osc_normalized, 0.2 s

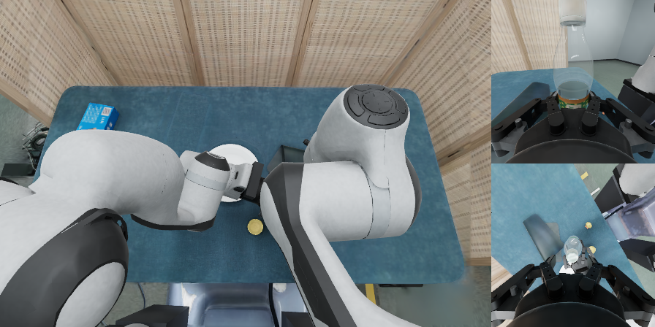R 401 -165 268, 1 0 -100, -82 57 -1, 69. L 399 -160 108, -22 -94 -26, -97 22 2, 54. Camera 228 -27 844, 36 1 -93, 4 -100 1

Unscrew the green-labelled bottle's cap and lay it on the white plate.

[0.004, 0.003, -0.022, -0.003, 0.005, -0.003, -0.62, 0.000, -0.001, -0.023, 0.001, 0.001, -0.005, 0.65]
